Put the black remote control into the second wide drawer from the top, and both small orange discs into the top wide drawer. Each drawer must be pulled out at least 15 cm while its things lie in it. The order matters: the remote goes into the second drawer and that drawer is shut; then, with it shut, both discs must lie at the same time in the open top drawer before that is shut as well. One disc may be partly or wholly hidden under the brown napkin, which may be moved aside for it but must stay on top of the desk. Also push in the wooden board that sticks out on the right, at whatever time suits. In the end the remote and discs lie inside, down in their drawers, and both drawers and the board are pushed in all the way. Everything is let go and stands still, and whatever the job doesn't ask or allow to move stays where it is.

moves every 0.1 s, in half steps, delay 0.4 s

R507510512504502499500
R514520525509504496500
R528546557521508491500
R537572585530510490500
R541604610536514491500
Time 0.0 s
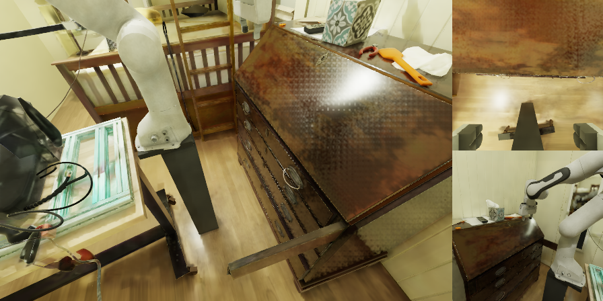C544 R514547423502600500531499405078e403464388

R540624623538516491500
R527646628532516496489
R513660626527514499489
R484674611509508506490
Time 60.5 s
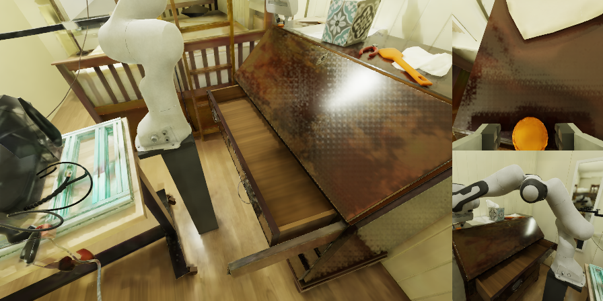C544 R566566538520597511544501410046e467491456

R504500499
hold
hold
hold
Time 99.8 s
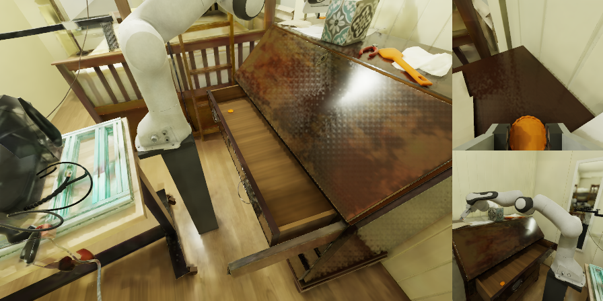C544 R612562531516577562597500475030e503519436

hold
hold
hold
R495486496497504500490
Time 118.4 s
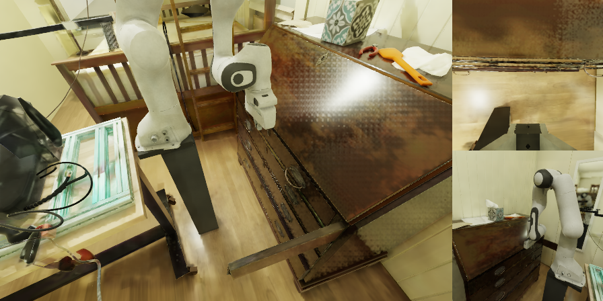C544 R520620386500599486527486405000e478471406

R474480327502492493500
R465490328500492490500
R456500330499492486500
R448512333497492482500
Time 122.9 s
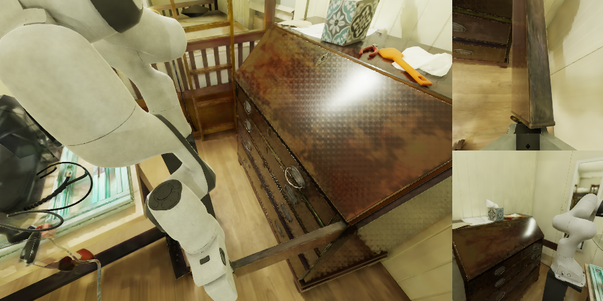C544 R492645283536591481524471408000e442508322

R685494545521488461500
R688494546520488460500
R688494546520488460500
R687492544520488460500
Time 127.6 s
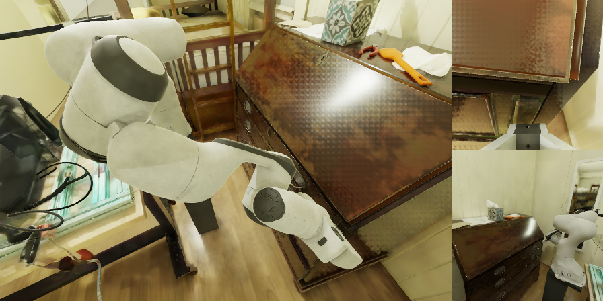C544 R564643302571570507526483405000e447541317

R437480500500500500523
R401462505500500500523
R368440518498500501540
R343422529497500502534
R361424533497498502537
R384436533495498504517
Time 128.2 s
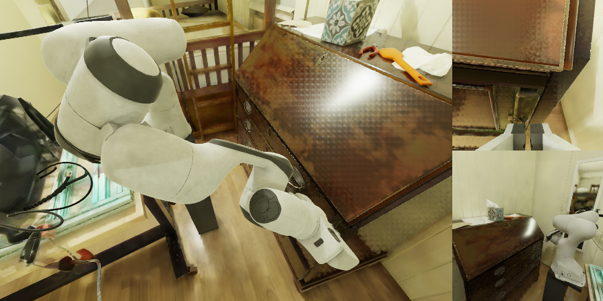C544 R557642302572569508526484405028e440538316

R427456526495498504506
R461472517494498502500
R484484512494498502500
R492492506494498502500
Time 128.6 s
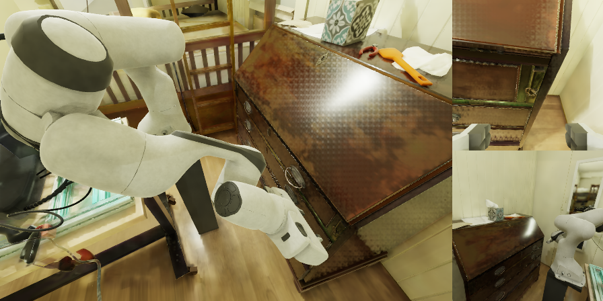C544 R540634304572569508525485404070e428531316

R493494500494498502500
R493496498494498502500
R493496498
R493500498
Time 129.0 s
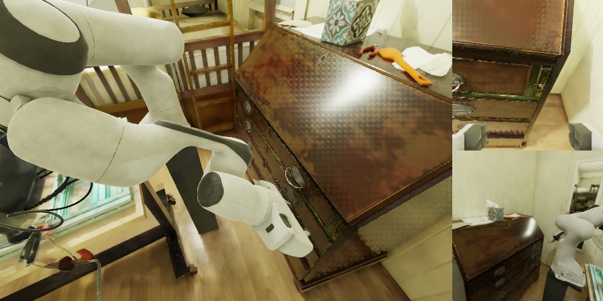C544 R536631307572569508525485404070e423526317

R494502499
R497504500
R500504500
R503504500
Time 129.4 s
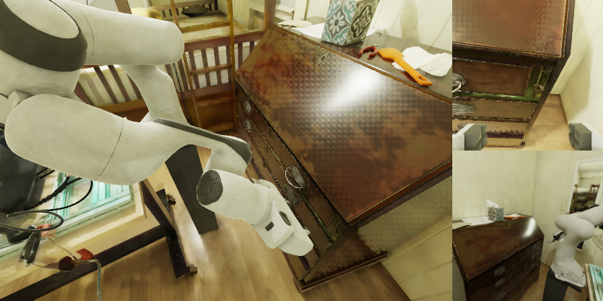C544 R535630306572569507526483405070e424525318

hold
hold
hold
hold
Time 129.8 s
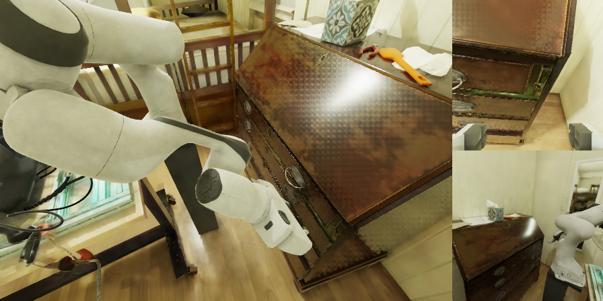C544 R535630307571570507527482405070e424524318

hold
hold
hold
hold
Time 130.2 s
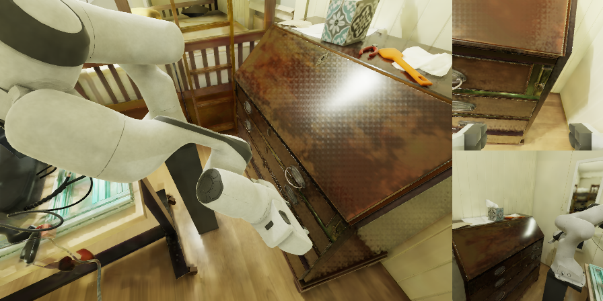C544 R535630307571570507527483405070e425524318

hold
hold
hold
hold
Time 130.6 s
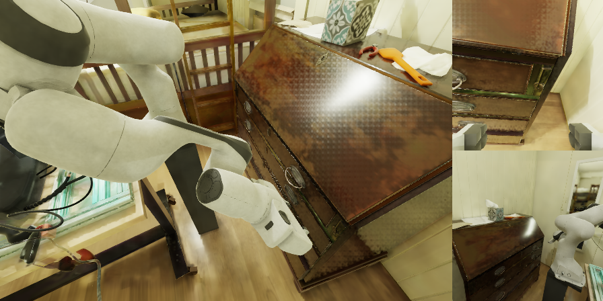C544 R535630307571570507527483405070e425524318

hold
hold
hold
hold
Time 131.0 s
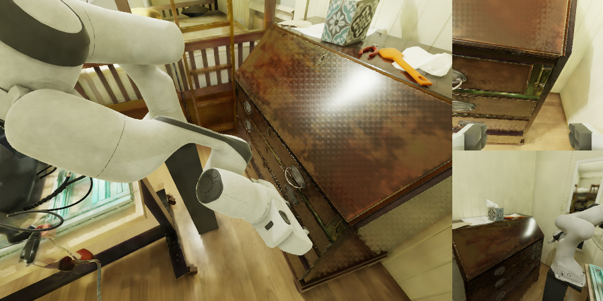C544 R535630307571570507527483405070e425524318

done
